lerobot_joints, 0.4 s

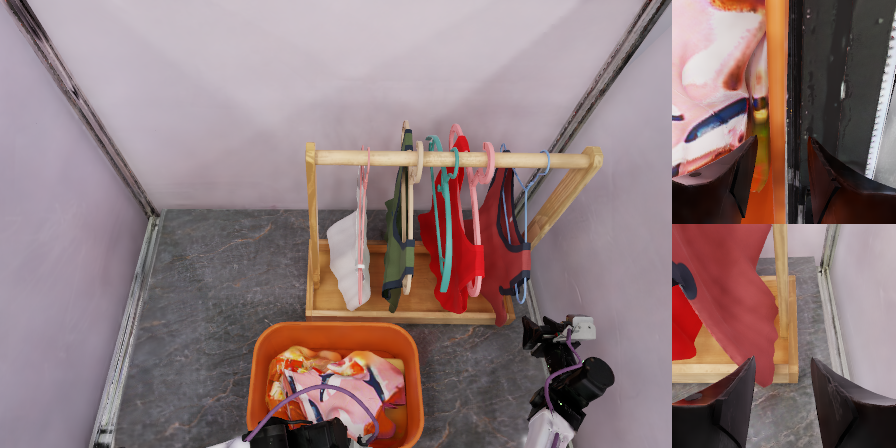R joints -47 71 36 22 -46 -8, 329 -475 208, 99 1 -14, 0 -100 -3, 45. L joints -77 76 62 -50 4 15, 62 26 150, 3 -44 -90, -100 3 -5, 41. Camera -4 6 1178, 52 -1 -85, 0 -100 1
{"right_j1.pos": -47.3, "right_j2.pos": 70.6, "right_j3.pos": 35.5, "right_j4.pos": 22.4, "right_j5.pos": -45.6, "right_j6.pos": -7.9, "right_grip.pos": 52, "left_j1.pos": -77.2, "left_j2.pos": 76.4, "left_j3.pos": 62.0, "left_j4.pos": -49.7, "left_j5.pos": 3.8, "left_j6.pos": 14.5, "left_grip.pos": 48}

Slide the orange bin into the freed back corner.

{"right_j1.pos": -47.3, "right_j2.pos": 70.6, "right_j3.pos": 35.5, "right_j4.pos": 22.4, "right_j5.pos": -45.6, "right_j6.pos": -7.9, "right_grip.pos": 53, "left_j1.pos": -77.2, "left_j2.pos": 77.6, "left_j3.pos": 60.8, "left_j4.pos": -45.8, "left_j5.pos": 2.9, "left_j6.pos": 13.1, "left_grip.pos": 47}
